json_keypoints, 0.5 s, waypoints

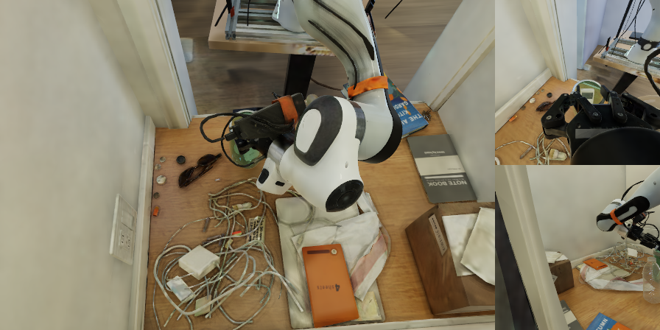R 577 -124 186, -71 -50 -49, -58 81 0, 54. Camera 1009 -83 815, -45 -5 -89, -10 100 0
{"arm": {"points": [662.2, -63.3, 245.7, 598.6, -153.9, 186.4, 555.8, -93.8, 186.3]}}

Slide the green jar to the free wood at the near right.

{"arm": {"points": [667.0, -84.2, 293.0, 595.7, -149.4, 212.9, 582.9, -77.9, 200.1]}}
